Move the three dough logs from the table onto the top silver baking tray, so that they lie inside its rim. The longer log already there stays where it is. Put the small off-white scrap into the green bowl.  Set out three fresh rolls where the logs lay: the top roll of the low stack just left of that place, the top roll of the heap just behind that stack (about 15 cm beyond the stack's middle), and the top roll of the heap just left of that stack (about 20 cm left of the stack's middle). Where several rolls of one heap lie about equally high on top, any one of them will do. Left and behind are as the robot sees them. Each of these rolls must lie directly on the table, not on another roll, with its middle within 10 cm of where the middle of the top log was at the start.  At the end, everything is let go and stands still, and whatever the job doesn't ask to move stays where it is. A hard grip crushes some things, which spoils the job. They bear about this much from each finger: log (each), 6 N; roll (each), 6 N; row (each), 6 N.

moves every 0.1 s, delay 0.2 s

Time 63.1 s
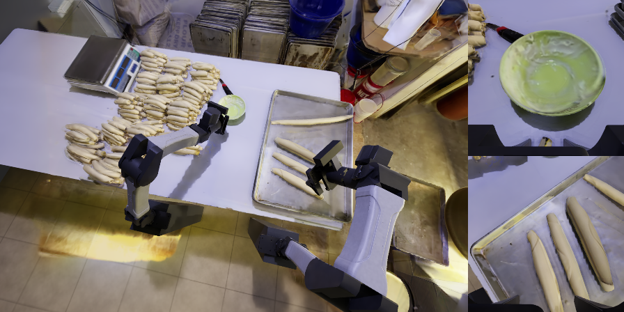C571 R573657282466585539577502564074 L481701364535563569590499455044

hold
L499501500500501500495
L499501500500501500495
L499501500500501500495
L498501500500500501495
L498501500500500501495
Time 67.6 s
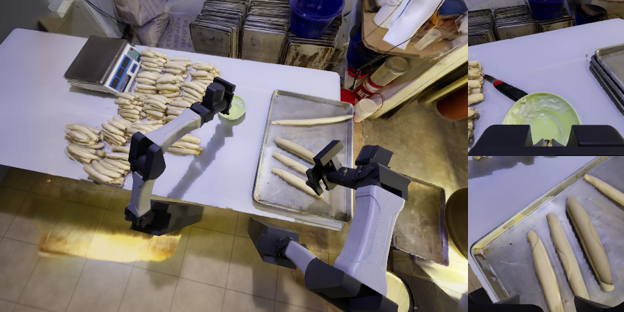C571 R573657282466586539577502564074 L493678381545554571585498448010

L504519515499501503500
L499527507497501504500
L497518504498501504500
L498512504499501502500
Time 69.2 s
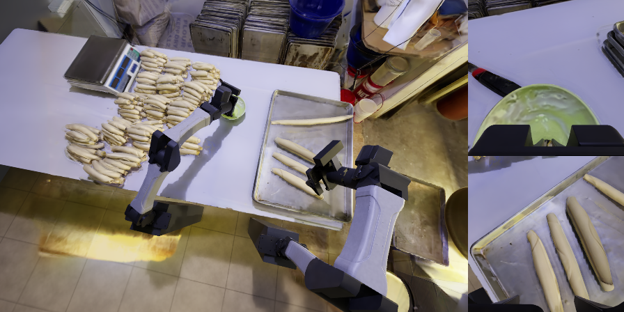C571 R573657282466586539577502564074 L496697386542563565584498446010

L500488509504500498500
L500488509504500498500
L501488509505500498500
L501489509504500499500
L501489508504500499500
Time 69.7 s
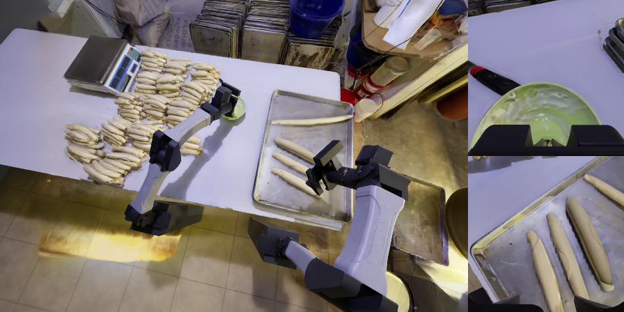C571 R573657282466586539577502564074 L496698386542564564584498446010

L502491507504500499500
L500498503
hold
L500502500
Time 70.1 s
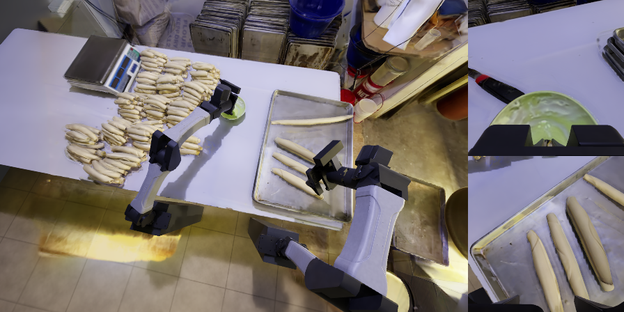C571 R573657282466586539577502564074 L496695388543561566584499446010

L500503499
L500503498
L499504498
L499503498
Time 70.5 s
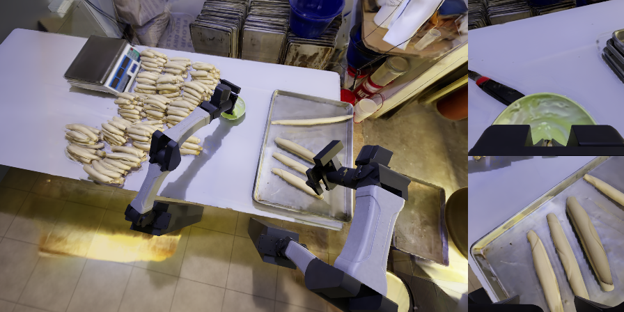C571 R573657282466586539577502564074 L497694388544560567584500446010

hold
hold
L501498500
L500498500
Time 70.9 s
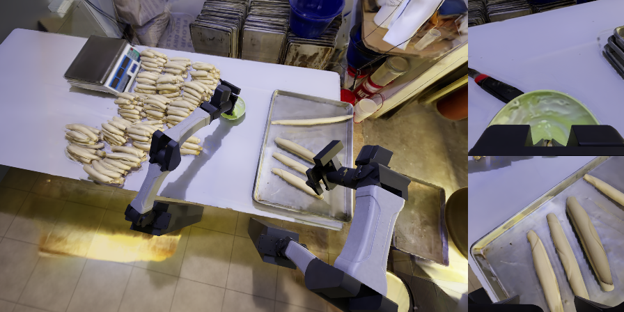C571 R573657282466586539577502564074 L496696388543561566584500446010

L500498500
hold
hold
L501498500
hold
hold
L500498500500500499525
L500498500500500499525
L500498500500500499516
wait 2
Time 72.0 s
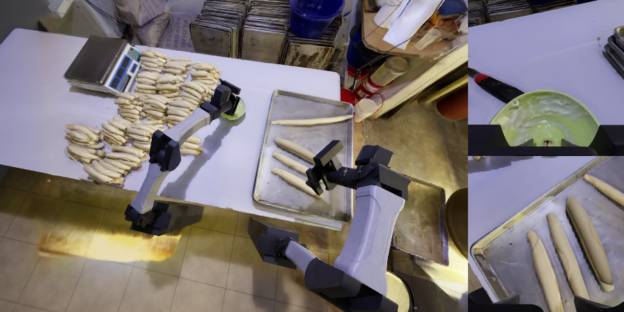C571 R573657282466586539577502564074 L496696388543561566584500446036

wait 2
L499486498
L498473497
L496459495
L493446493
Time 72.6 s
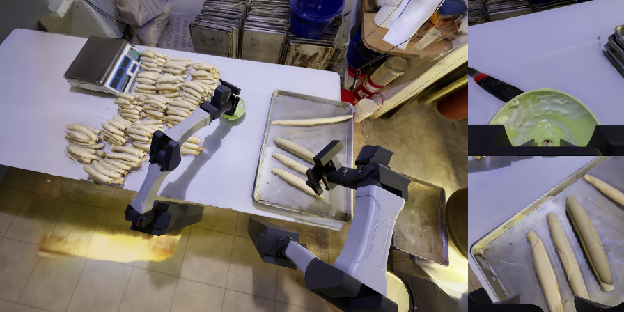C571 R573657282466586539577502564074 L496696388543561566584500446034

L486442489500503503500
L480443486500507506500
L471454481499511510517
L464467477498514514517
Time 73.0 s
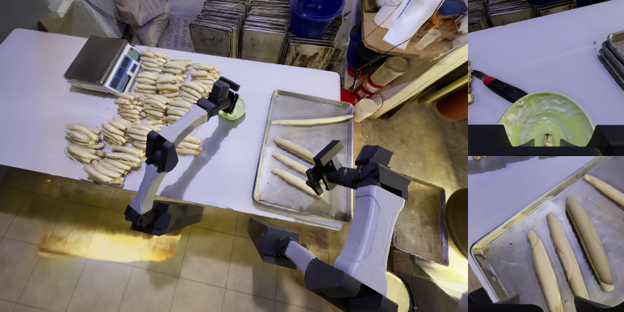C571 R573657282466586539577502564074 L494686385543562565584500445034

L460480472496515516508
L459490469494517518500
L460494467493518518500
L460494467494518518500
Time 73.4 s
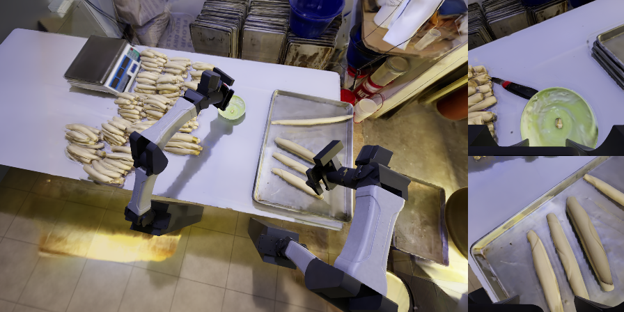C571 R573657282466586539577502564074 L484674381543566561577509437050

L459492466494518518500
L459490467495518518500
L459490468495518517500
L458493467495518517500
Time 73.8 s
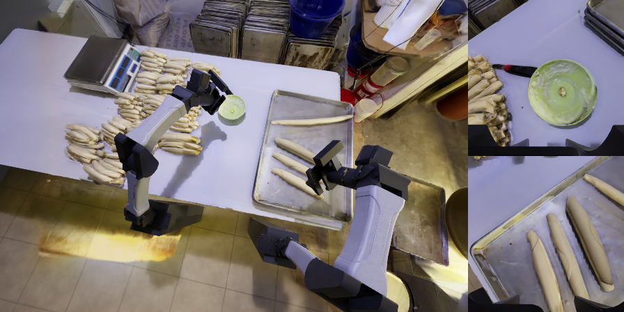C571 R573657282466586539577502564074 L472672373540576552565517426050

L457496466494519518500
L457498467494520519500
L458499467495520519500
L458500467495520518500
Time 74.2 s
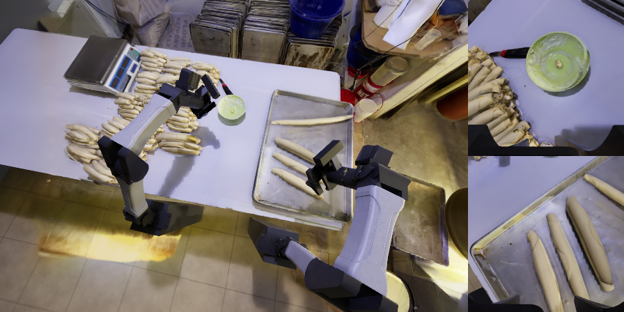C571 R573657282466586539577502564074 L460670365535583543549523416050

L457500467495520518500
L457499470495519518500
L456499471496519518500
L458500472496518518500
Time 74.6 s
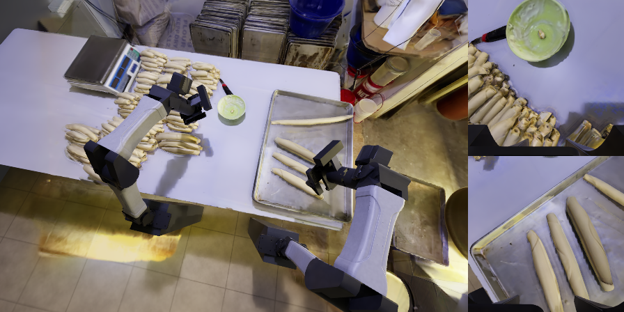C571 R573657282466586539577502564074 L448670356528590533530525408050

L468500478497514514500
L472499482498513513500
L475498485498512511500
L475498484498511511500
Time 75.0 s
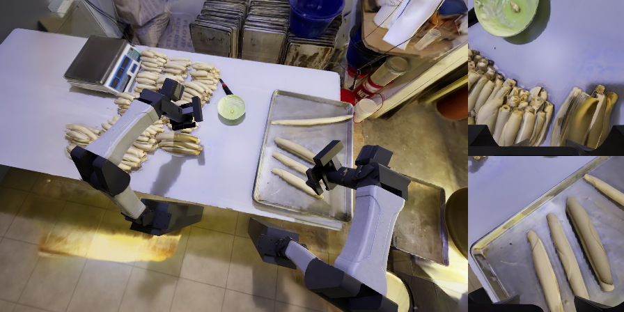C571 R573657282466586539577502564074 L438671349519595526513524404050

L477497486498509510500
L483497490499506507500
L486497491499506506500
L487498492499505506500
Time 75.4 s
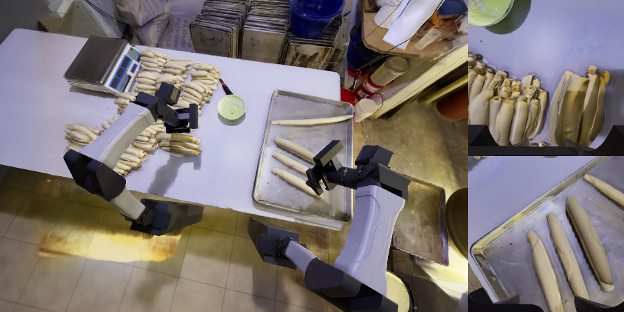C571 R573657282466586539577502564074 L432672345514596523502523403050

L487498491499505506500
L487497491499505506500
L486497491498504506500
L486496492498504506500
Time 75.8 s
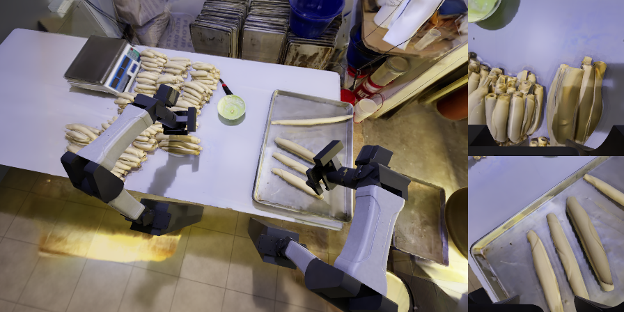C571 R573657282466586539577502564074 L429672344511597522497523403050

L488497493499504505500
L491497493499503504500
L493497494499502503500
L495496496
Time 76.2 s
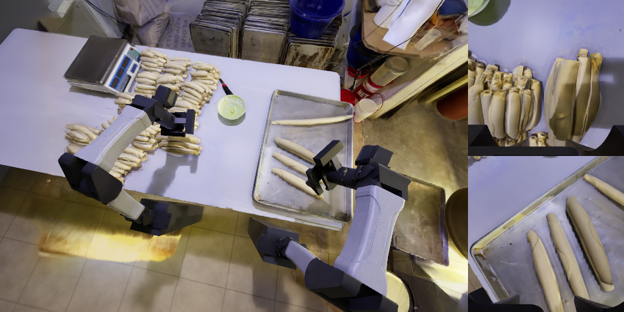C571 R573657282466586539577502564074 L427672343509597521493522403050

L495496496
L495496496
L496497497
L497498498
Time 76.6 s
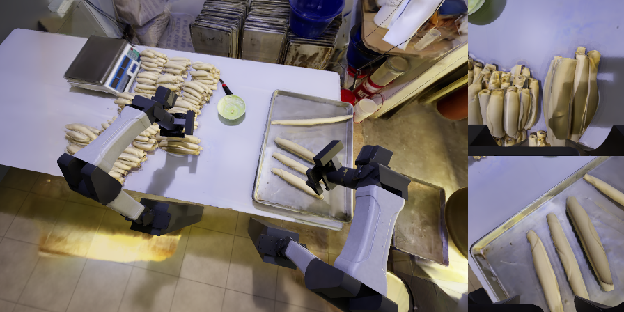C571 R573657282466586539577502564074 L426672342508597521492522403050

L498500499
L500500500
hold
hold
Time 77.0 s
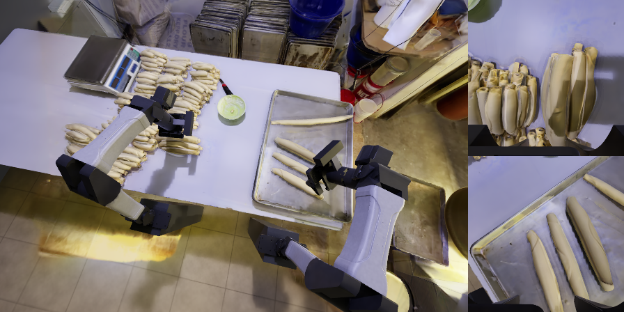C571 R573657282466586539577502564074 L425671341507598520491521403050

L501509501497500501500
L501519501495500502500
L501528501492500503500
L501537501490500504500
L501539500489500504500
L500534500491500503500
L500528499492500503500
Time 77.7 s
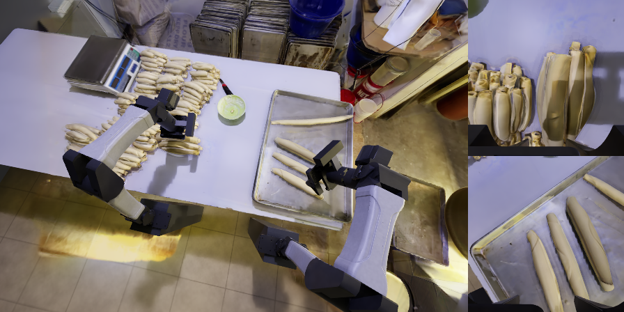C571 R573657282466586539577502564074 L425677341504599514491515402050

L501521500494500502500
L501520500494500502500
L501519500495500501500
L501519500495500501500
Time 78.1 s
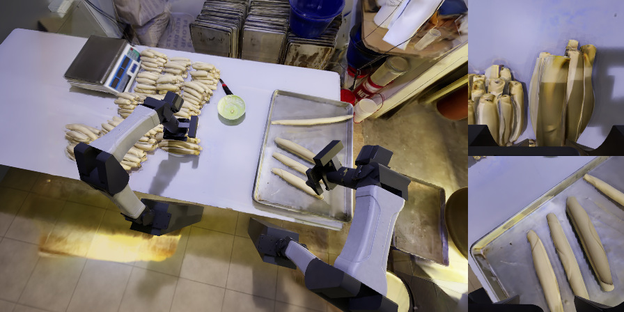C571 R573657282466586539577502564074 L425683340502600508490509401050

L501519500495500501500
L501520500495500501500
L501521500495500502500
L501518500496500501500
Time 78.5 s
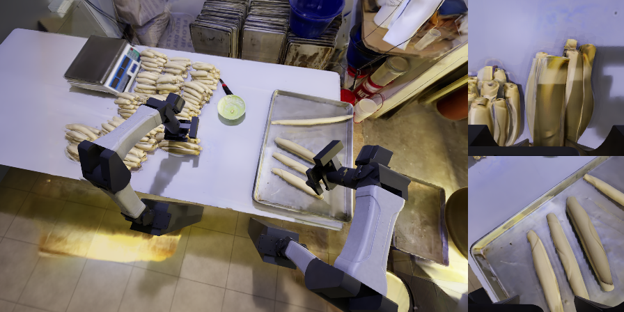C571 R573657282466586539577502564074 L424686340501600506490506401050

L501515501497500501500
L501512501
L501512501
L501512501
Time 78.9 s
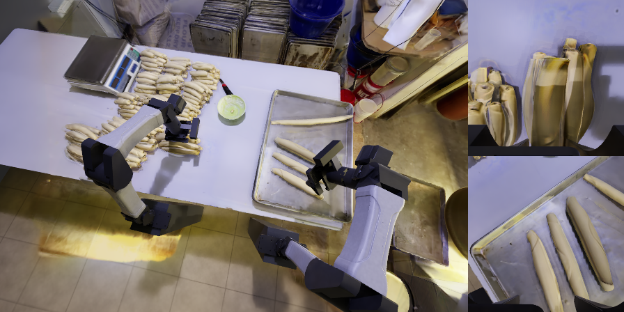C571 R573657282466586539577502564074 L424688340500600504490504401050

L501512501
L501511501
L501510501
L501510501
L501510501498500500486
L501510501498500500486
L501510502499500500495
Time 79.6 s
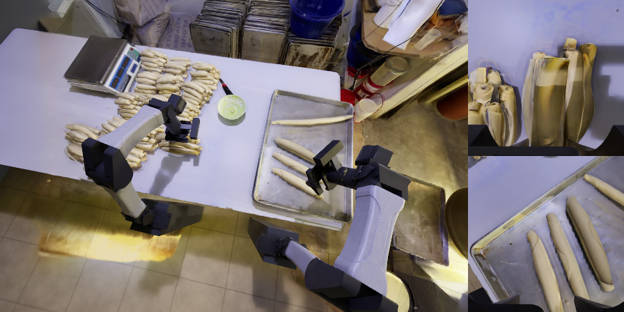C571 R573657282466586539577502564074 L424688339500600503490503401046

L501509501
L501509501
L501509501
L502509501
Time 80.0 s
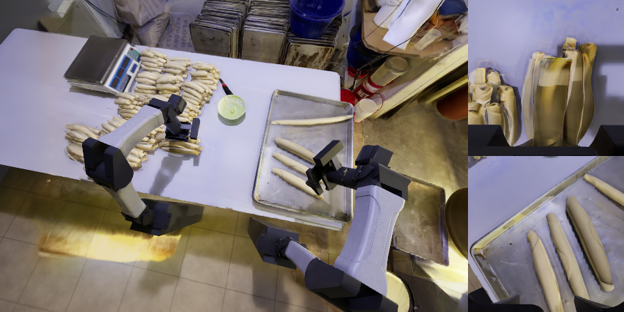C571 R573657282466586539577502564074 L424688340500600503490503401037

L501509501
L501509501
L501509501
L501509501
L501509501
L501509501
L501509501
L501509501498499500495
L501509501498499500495
L501496501501499499495
L501484502504499497509
L506472501507500496500
L511460499510500495500
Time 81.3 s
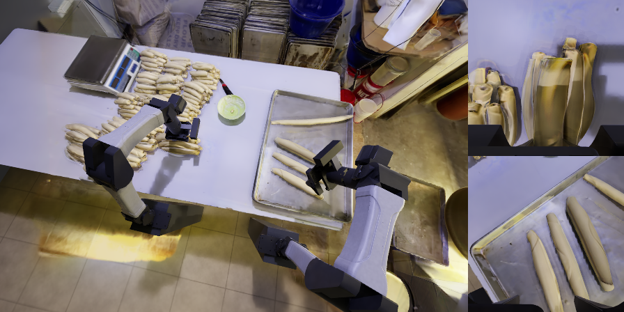C571 R573657282466586539577502564074 L424688340499600503490503401037

L523460493510500495500
L534464488508501495500
L543473482505501496500
L545480481503500497500
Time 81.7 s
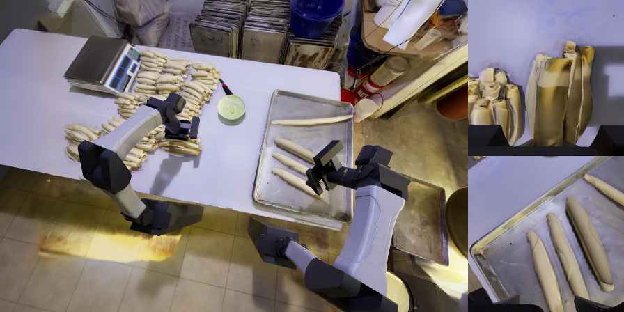C571 R573657282466586539577502564074 L427683339501600507489507401037

L542482482502499497500
L541483484502498497500
L540486484502498497500
L540490482500498498500
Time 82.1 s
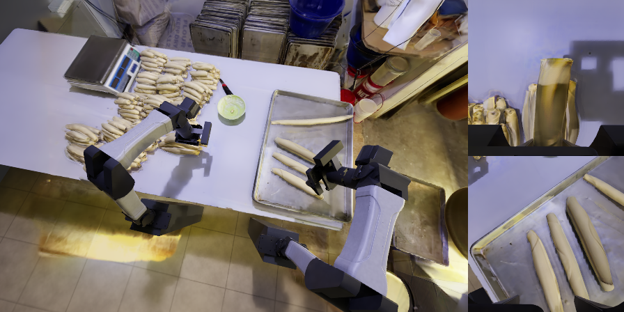C571 R573657282466586539577502564074 L441680333503600508484508402037

L540493481
L541493481499498499500
L540492481
L540491481500498498500
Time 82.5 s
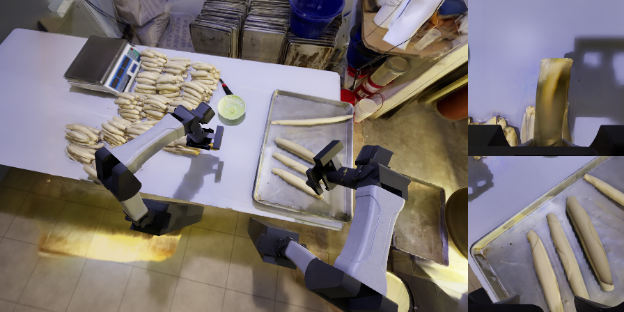C571 R573657282466586539577502564074 L454680328504600508482508402037

L539493481
L539494481499498498500
L539498480
L539501480
